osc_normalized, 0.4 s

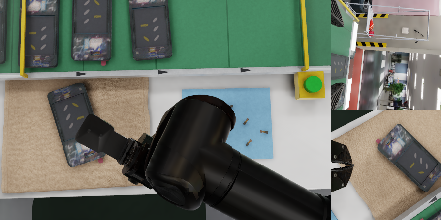R 347 -123 64, 13 22 -97, 86 -51 0, 4. L 497 362 165, 100 9 -4, 9 -99 8, 95. Camera 341 -201 840, 12 2 -99, -2 -100 -3

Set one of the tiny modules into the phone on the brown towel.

[-0.017, 0.227, -0.006, -0.008, 0.006, 0.467, 1.00, 0.000, 0.000, 0.000, 0.000, 0.000, 0.000, -1.00]
